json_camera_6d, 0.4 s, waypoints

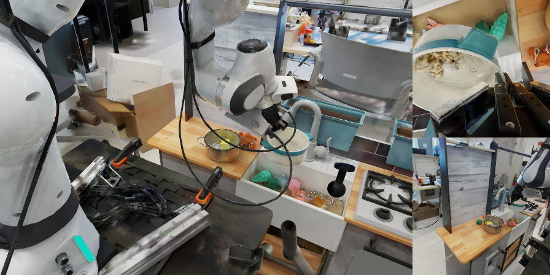R 202 -11 934, 30 58 75, -68 -42 60, 6. Camera 663, -1 -81 -58
{"arm": {"position": [0.202, -0.011, 0.934], "rotation": [-0.666, 0.694, -0.273, -0.684, -0.421, 0.596], "gripper": 0.006}}

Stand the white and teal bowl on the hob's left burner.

{"arm": {"position": [0.363, 0.026, 0.895], "rotation": [-0.715, 0.658, -0.236, -0.624, -0.449, 0.639], "gripper": 0.000}}
